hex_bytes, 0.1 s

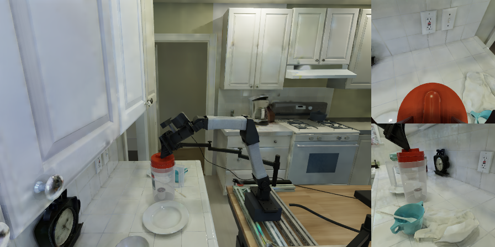R -104 403 898, -78 57 26, 31 -1 95, 59. Camera 871, 0 26 97, 100 0 0

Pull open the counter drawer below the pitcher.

81D80E7907F58157FF363
